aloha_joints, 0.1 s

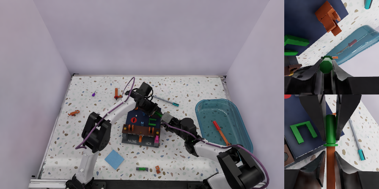R joints 27 85 27 40 -14 -33, 347 -105 105, 71 63 -31, 69 -57 44, 16. L joints -35 127 107 -45 23 -85, 371 -71 111, 9 -54 -84, 69 -57 44, 18. Camera -94 14 996, 56 1 -83, 1 -100 -1
[-0.607, 2.217, 1.861, -0.784, 0.399, -1.489, 0.21, 0.464, 1.489, 0.467, 0.701, -0.241, -0.572, 0.19]

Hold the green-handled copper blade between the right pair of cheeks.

[-0.608, 2.215, 1.860, -0.783, 0.401, -1.488, 0.00, 0.462, 1.489, 0.471, 0.690, -0.244, -0.568, 0.38]
